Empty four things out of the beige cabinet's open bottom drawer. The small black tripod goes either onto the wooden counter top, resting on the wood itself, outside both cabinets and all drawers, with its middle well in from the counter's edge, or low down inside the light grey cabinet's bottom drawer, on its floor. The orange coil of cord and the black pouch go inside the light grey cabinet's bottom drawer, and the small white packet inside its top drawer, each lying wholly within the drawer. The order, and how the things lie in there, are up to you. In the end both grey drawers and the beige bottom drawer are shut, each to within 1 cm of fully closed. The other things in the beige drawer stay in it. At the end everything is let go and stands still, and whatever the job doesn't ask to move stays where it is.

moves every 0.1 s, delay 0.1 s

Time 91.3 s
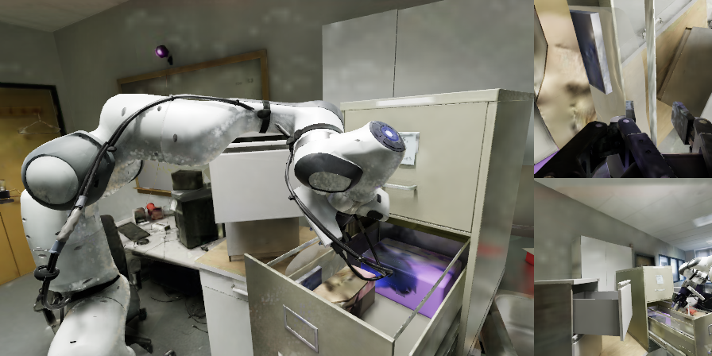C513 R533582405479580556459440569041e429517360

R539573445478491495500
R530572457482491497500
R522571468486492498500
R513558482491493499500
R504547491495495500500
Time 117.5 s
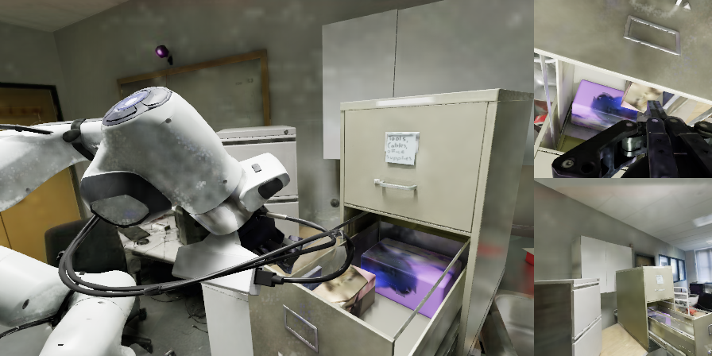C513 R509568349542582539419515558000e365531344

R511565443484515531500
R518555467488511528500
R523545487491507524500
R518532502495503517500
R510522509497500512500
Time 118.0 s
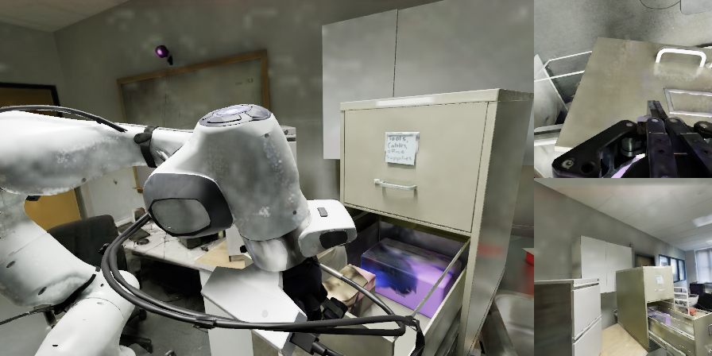C513 R519584333525595519429504571000e385520349

R502515512499499508500
R496510514501498505500
R494509516502498504500
R494510518502498503500
R495511519503498503500
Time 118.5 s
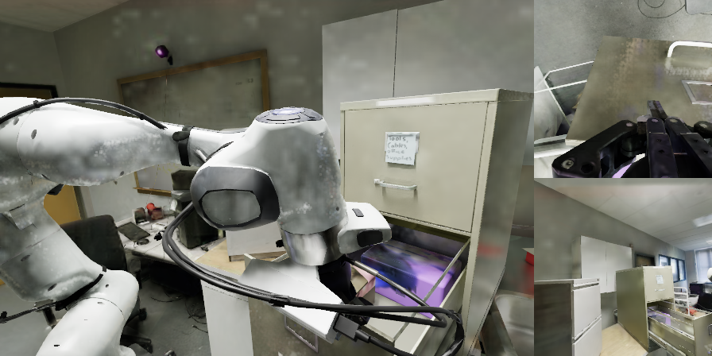C513 R527586336521597516430503571000e396517351

R497512520503498503500
R500512521503498502500
R505512526504498501500
R513512533505498500500
R520512540507498499500
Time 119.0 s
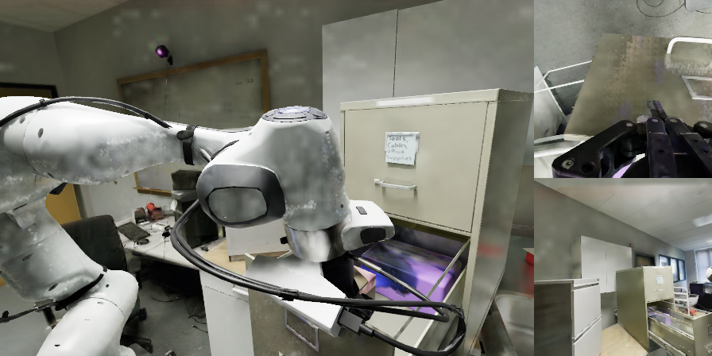C513 R528586337520597516430503572000e397517351

R530513549508498496500
R538514556509498495500
R544516561510497493500
R546517563510497493500
R546518563510497494500
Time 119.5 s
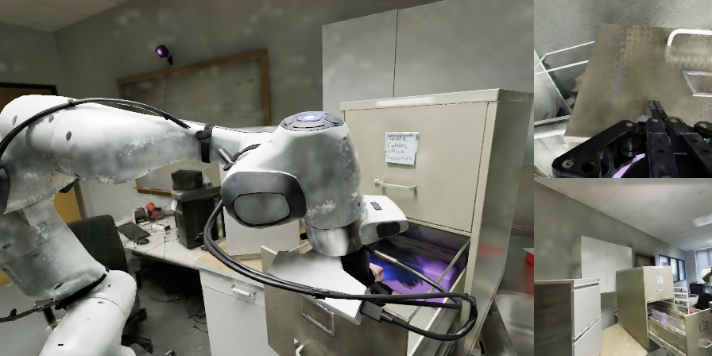C513 R539586347526594523431502572000e404516351

R545519562510497494500
R543519560509497494500
R542519558509496494500
R541518557508496494500
R540518556508496494500
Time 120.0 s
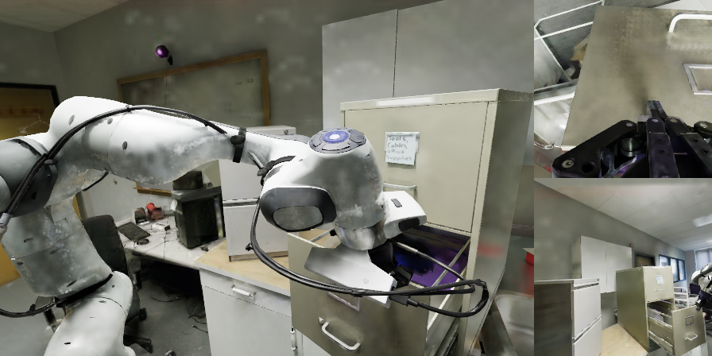C513 R557588363535588532432501573000e415516354

R540518555508496494500
R540518555508495493500
R541518554507495493500
R541517554507496493500
R540517552506496494500
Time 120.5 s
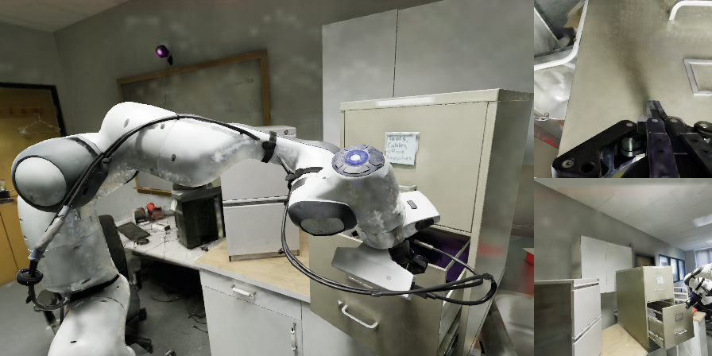C513 R573590378543581541432499573000e428517359

R538516550505496494500
R536516548504496494500
R534515546504497494500
R533515544504497494500
R532514542504497494500
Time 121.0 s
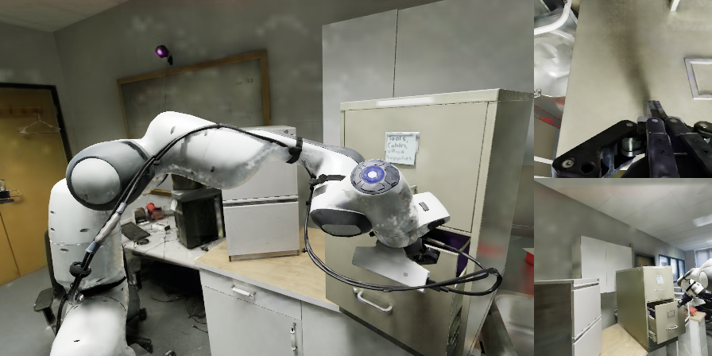C513 R588592393549573548432498573000e441521365

R529513539504497494500
R527513537503497495500
R525512534502497495500
R523511532502497495500
R522510531502497495500
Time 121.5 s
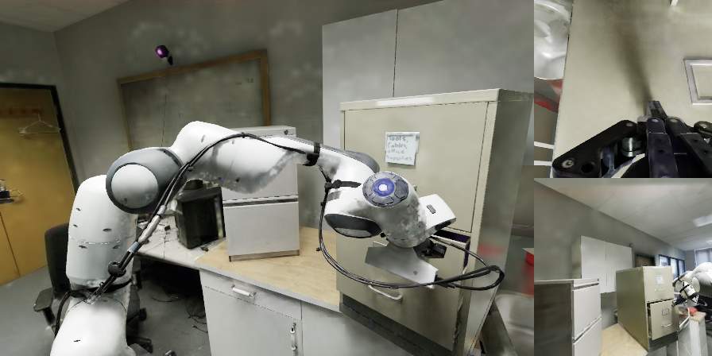C513 R598593402553567552431498573000e449526370

R522510530502497496500
R521509528501497496500
R520509527500497497500
R519508526499497497500
R519508525499498498500
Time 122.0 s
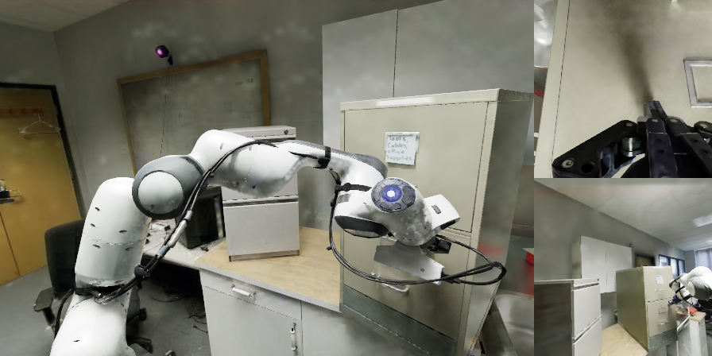C513 R607594410555563554431498572000e455530373

R513507521
R500500500500500500500
hold
R496500497
R496500497
R488500490
R481500484
R470497474499500500540
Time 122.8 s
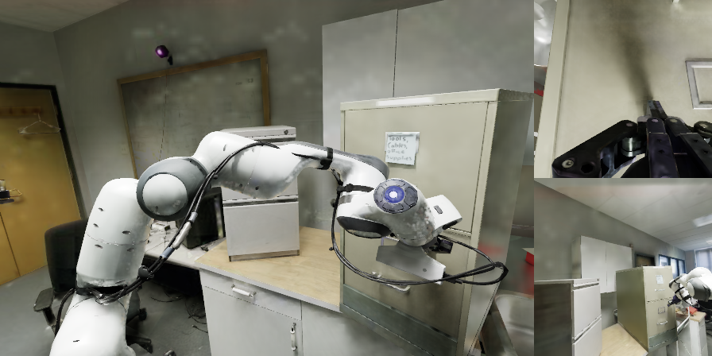C513 R607595410555563554431497573000e456531373

R458495467499499500540
R446491461499498500540
R437487458499498500540
R438488463499497500540
R441492470499497501540
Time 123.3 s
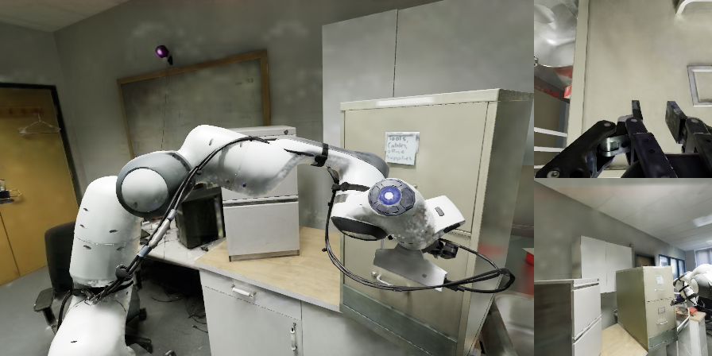C513 R602591400557562553433498574034e451527369

R450499480499496501540
R458505488498496502540
R465509493498496502532
R470510494498496502523
R472510495497496502514
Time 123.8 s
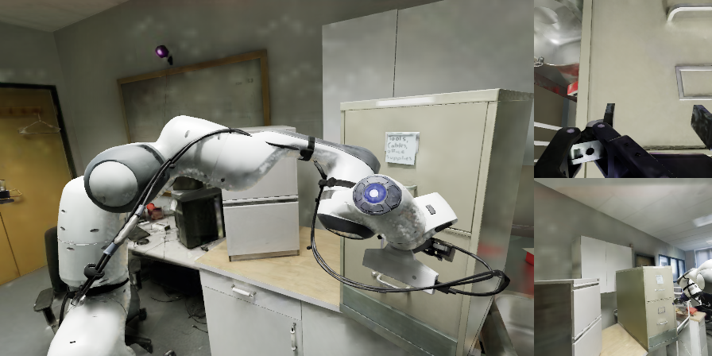C513 R595587395558561554434497575078e443522366

R473509495497496502505
R475508495498496502500
R478508496499497502500
R483509497
R490510498
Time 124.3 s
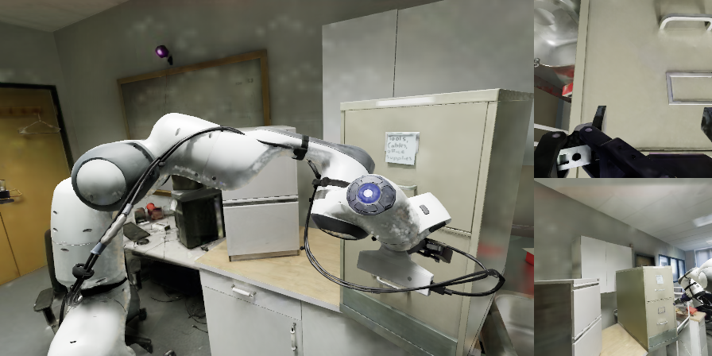C513 R590587394556562554431499573088e440521364

R496508500
R501505501
R504502501
R505500500
R505499499
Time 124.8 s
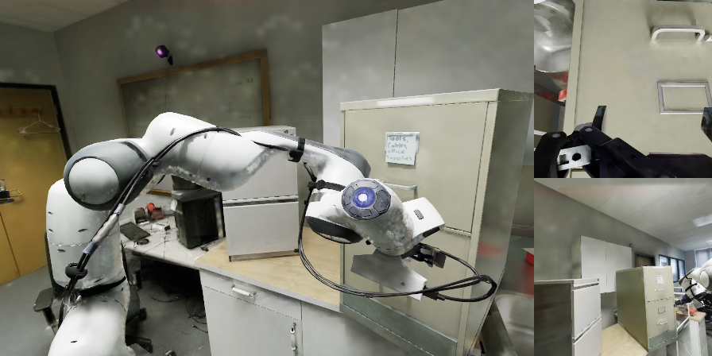C513 R587590394555563555431498572088e438520364

R505499499
R505499500
R505499500
R505499500
R505500500
R504501500
R503501500
R502501500
hold
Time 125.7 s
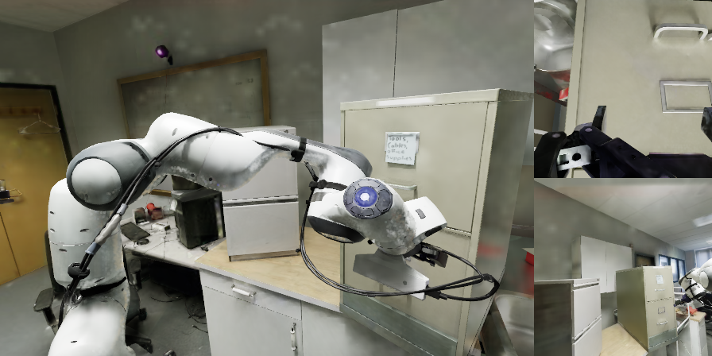C513 R588590394555563554431498572088e439520364

hold
hold
hold
hold
hold
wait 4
